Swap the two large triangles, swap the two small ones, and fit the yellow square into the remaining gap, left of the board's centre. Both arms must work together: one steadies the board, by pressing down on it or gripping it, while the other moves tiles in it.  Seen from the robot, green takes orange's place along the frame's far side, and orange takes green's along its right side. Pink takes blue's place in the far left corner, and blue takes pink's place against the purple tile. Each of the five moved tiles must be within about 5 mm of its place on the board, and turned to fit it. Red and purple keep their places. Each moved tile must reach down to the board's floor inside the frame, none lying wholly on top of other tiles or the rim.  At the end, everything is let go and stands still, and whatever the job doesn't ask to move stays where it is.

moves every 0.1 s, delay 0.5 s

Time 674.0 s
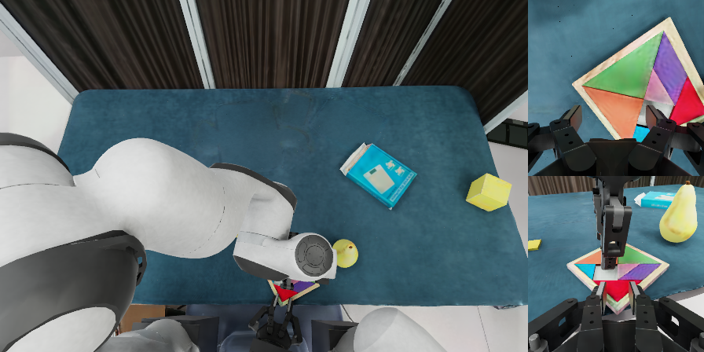C567 R514711254526543586596500471027e520567194 L515713279491599512488510401072e454559260

R499538482490502500500 L499500499500500500482
R499538482490502500500 L500500500500500500482
R499538482490502500500 L501500500500500499483
R499538482490502500500
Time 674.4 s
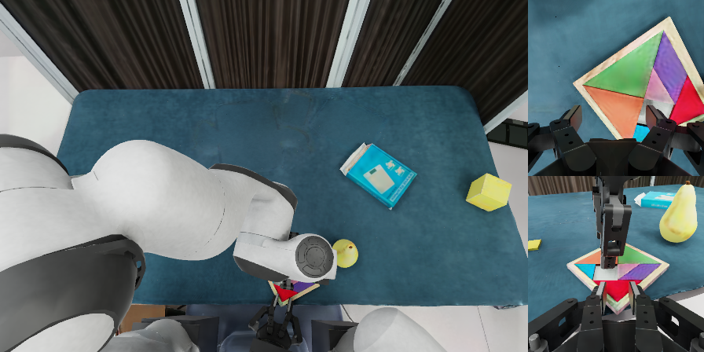C567 R514711254526543586596500471027e520567194 L515713278491599512487511401072e454559260

R499538482490502500500
R499538482490502500500
R499538482490502500500
R499538482490502500500
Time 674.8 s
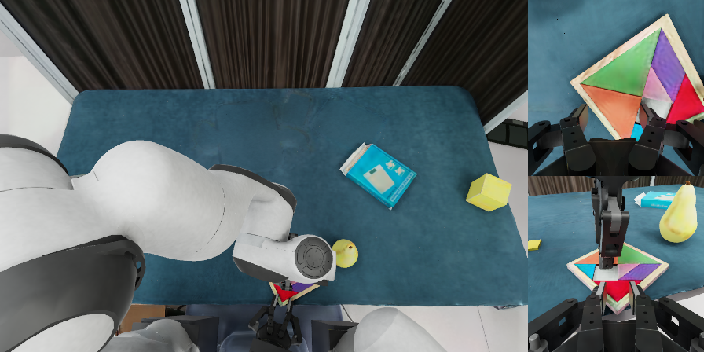C567 R514711254526543586596500471027e520567194 L515713277490599512487511401054e454559260

R499538482490502500500
R499538482490502500500
R499538482490502500500
R499538482490502500500
R499538482490502500500
R499538482490502500500
R499538482490502500500
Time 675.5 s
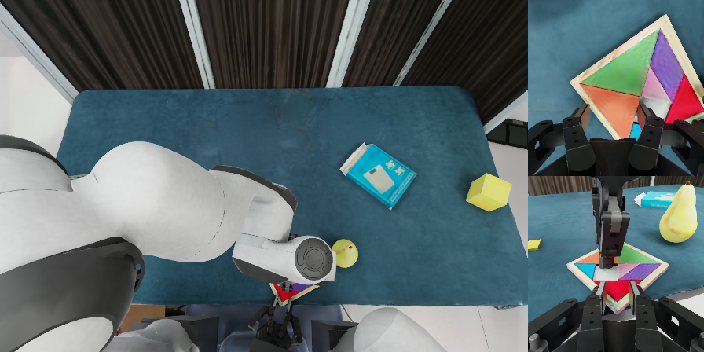C567 R514711254526543586596500471027e520567194 L515713278491599512487511401055e454559259

R499538482490502500500
R499538482490502500500
R499538482490502500500
R499538482490502500500
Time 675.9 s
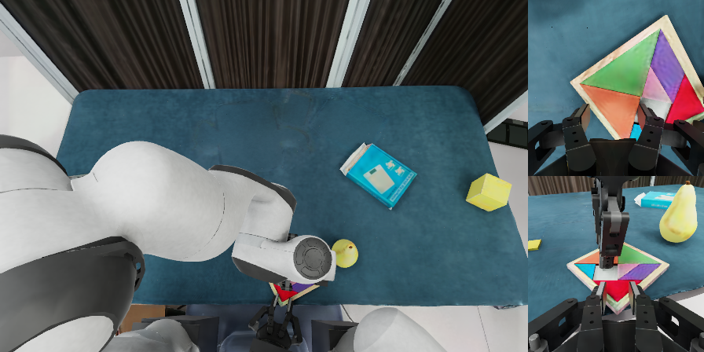C567 R514711254526543586596500471027e520567194 L515713278491599512488511401055e454559259

R499538482490502500500
R499538482490502500500
R499538482490502500500 L502500501
R499538482490502500500 L503499501
R499538482490502500500 L505499501
R499538482490502500500 L506499501
R499538482490502500500 L507499502499500501500
R499538482490502500500 L507499502
R499538482490502500500 L507499503497500501500
R499538482490502500500 L508498503496500502500
R499538482490502500500 L509498503494500502500
R499538482490502500500 L509498504493500503500
R499538482490502500500 L509498504492500503500
R499538482490502500500 L509497504491500503500
R499538482490502500500 L510497504491499502500
R499538482490502500500 L510497503490499502500
R499538482490502500500 L510497503490497502500
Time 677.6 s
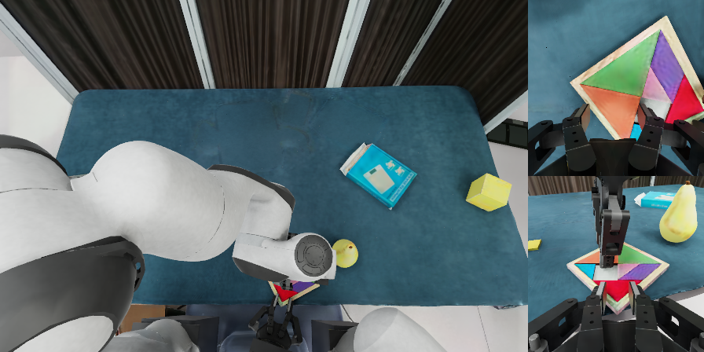C567 R514711254526543586596500471027e520567194 L515713278490599510488508401055e454559260

R499538482490502500500 L510496503490496503500
R499538482490502500500 L510496503491496503500
R499538482490502500500 L510495503491495503500
R499538482490502500500 L510495503490495502500
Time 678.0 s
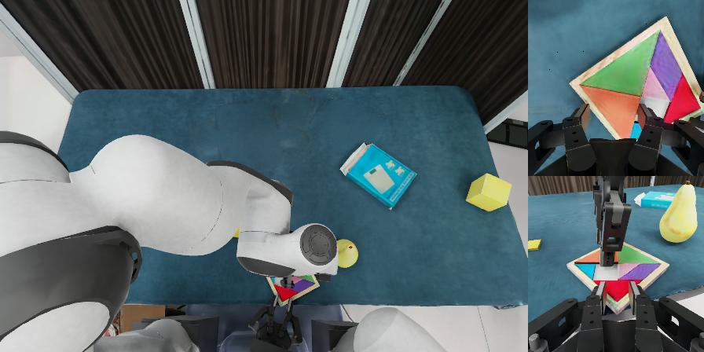C567 R514711254526543586596500471027e520567194 L515712278488599504488502401055e453560262

R499538482490502500500 L510495503490495502500
R499538482490502500500 L510495503489495502500
R499538482490502500500 L509495503489494502500
R499538482490502500500 L509495503489494502500
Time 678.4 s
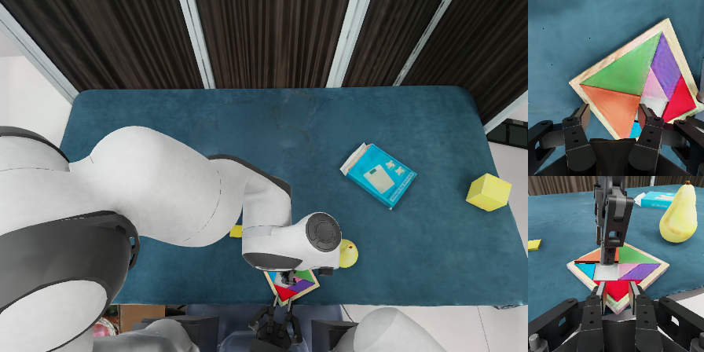C567 R514711254526543586596500471027e520567194 L515712278484599498492496400055e451561265

R499538482490502500500 L509496503489494502500
R499538482490502500500 L509496504490495502500
R499538482490502500500 L509496504490495502500
R499538482490502500500 L509496504490495501500
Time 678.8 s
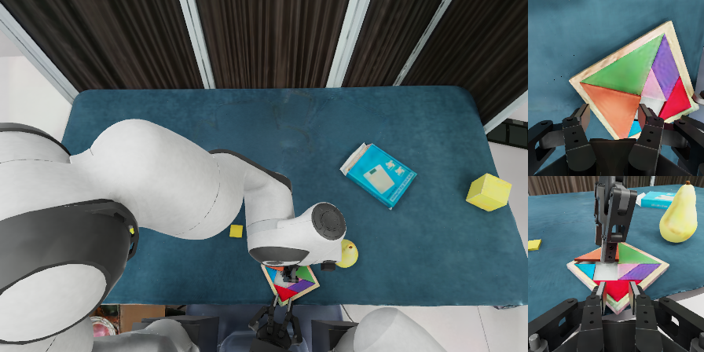C567 R514711254526543586596500471027e520567194 L515712278481598491498490400055e450563267

R499538482490502500500 L508496504490495501500
R499538482490502500500 L508496504490495501500
R499538482490502500500 L508496504491496500500
R499538482490502500500 L509496504492497499500
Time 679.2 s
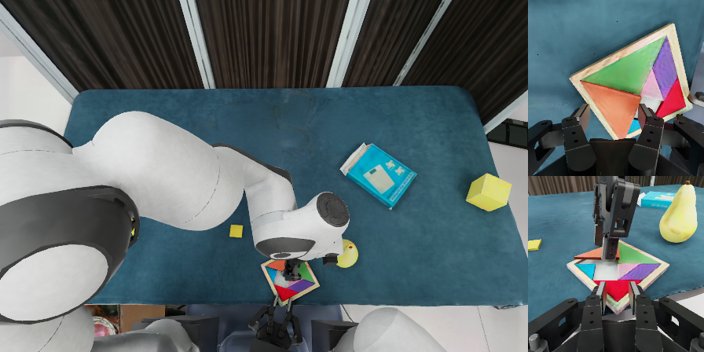C567 R514711254526543586596500471027e520567194 L515711277478596485503485401055e450564270

R499538482490502500500 L509496504494498499500
R499538482490502500500 L509496504494498498500
R499538482490502500500 L509496504495499498500
R499538482490502500500 L509496504495499498500
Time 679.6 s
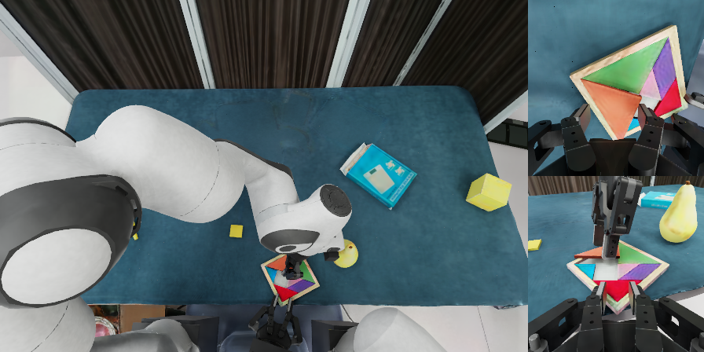C567 R514711254526543586596500471027e520567194 L514711277476595479508480402055e449566272

R499538482490502500500 L509496504495499498500
R499538482490502500500 L509496504495499498500
R499538482490502500500 L509496504495499498500
R499538482490502500500 L509495504495499498500
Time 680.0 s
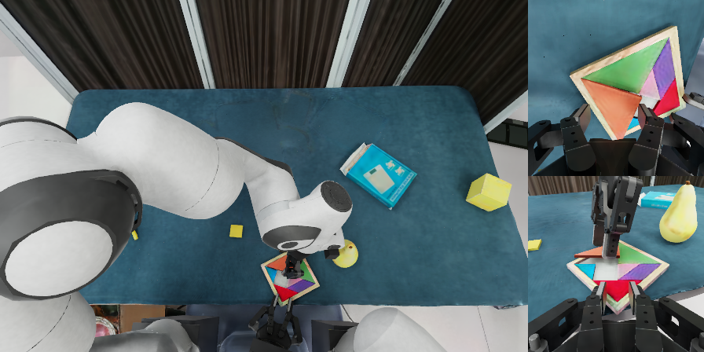C567 R514711254526543586596500471027e520567194 L514711277475594478509479403055e449566273

R499538482490502500500 L509494504495499498500
R499538482490502500500 L509494504495499498500
R499538482490502500500 L509493504495499498500
R499538482490502500500 L509493504495499498460
R499538482490502500500 L509493504495500498460
R499538482490502500500 L509493504495500498460
R498539482490502501500e481521484 L510492507496499497460e494502504
R498539481490502501500e481521484 L508494505495499497460
R498539482490502501500 L506495501495500498460
R500533486492502500500 L506495499495500498460
R500531488493502500500 L505496495495501499490
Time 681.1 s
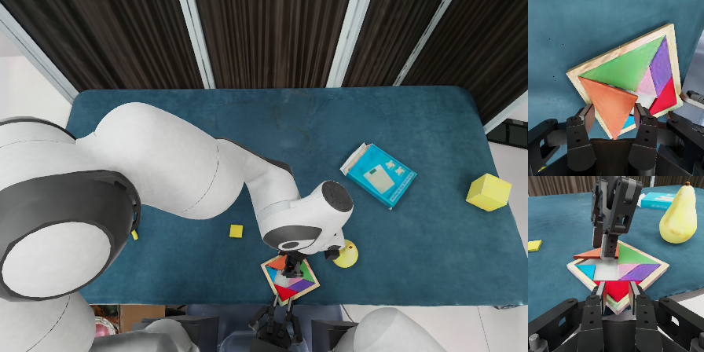C567 R514711254526543587596500471027e520567194 L514710277475594478509479403044e449566273

R500531488493502500500 L504497491495501499490
R500531488493502500500 L504498490494501499490
R500531488493502500500 L504498490495501499490
R500531488493502500500 L503498492496500500490
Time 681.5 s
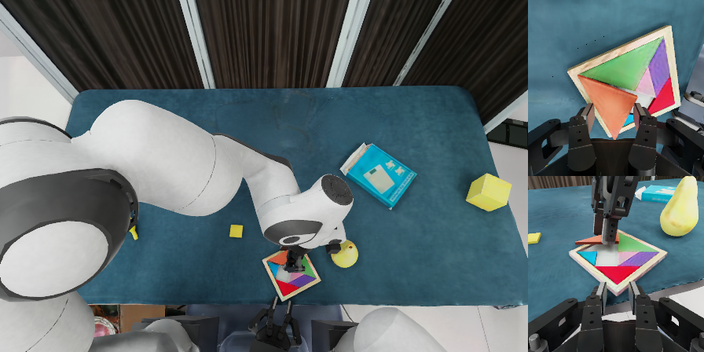C567 R513713252526545585596500471027e520567194 L515709281477595478510480403044e448566272

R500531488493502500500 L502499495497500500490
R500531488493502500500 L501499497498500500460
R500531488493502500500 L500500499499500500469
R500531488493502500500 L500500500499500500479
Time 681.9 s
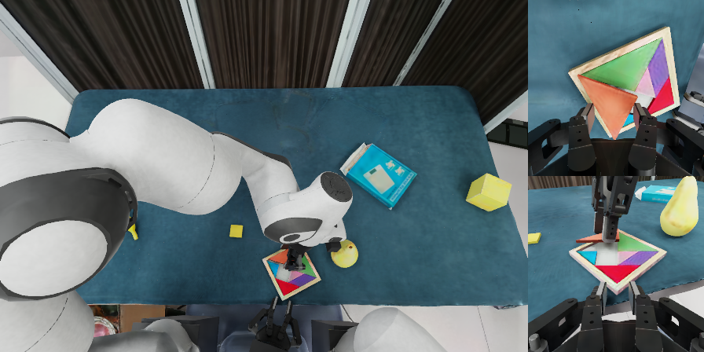C567 R513713252526545585596500471027e520567194 L516709280477594476509478403044e448566273

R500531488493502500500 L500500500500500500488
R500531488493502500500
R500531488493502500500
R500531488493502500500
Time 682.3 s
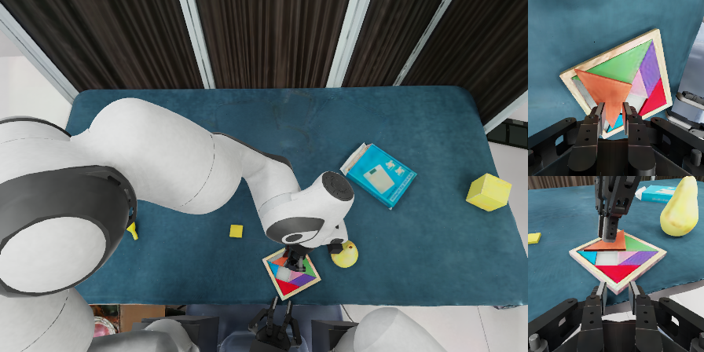C567 R513713252526545585596500471027e520567194 L516708278477594474509475404012e448567273

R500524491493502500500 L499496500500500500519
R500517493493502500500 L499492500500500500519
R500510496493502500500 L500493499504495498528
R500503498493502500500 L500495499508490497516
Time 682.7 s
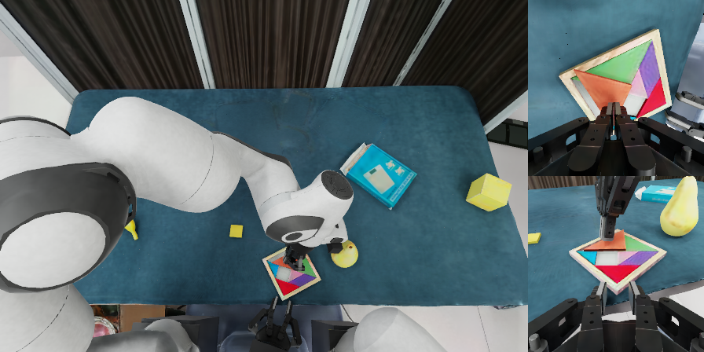C567 R513713252526545585596500471027e520567194 L517708278477594473509474404001e447567274

R500496498493502500500 L499498499512485495519
R500489498493502500500 L496500497516483495510
R502484501494501499500 L493500496517482495519
R505480504495501498500 L490500497519482496510
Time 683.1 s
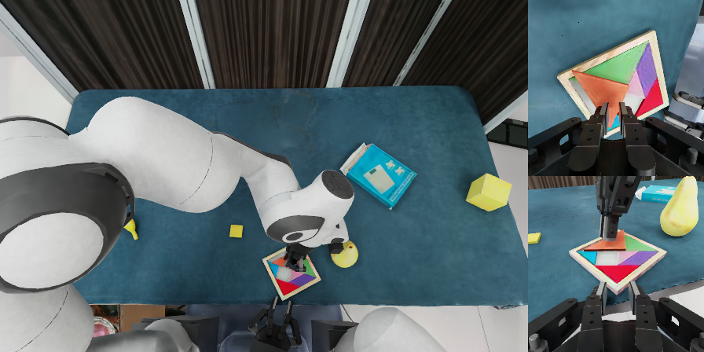C567 R513713252526545585596500471027e520567194 L517707278478594472509473404020e447567273

R509483511496501498500e519480530 L489499498519482497518
R512488514496501497500e514484528 L489499500519482497510
R512493513496501497500 L489498501516487498509
R512498512497501497500 L491498502515489498510
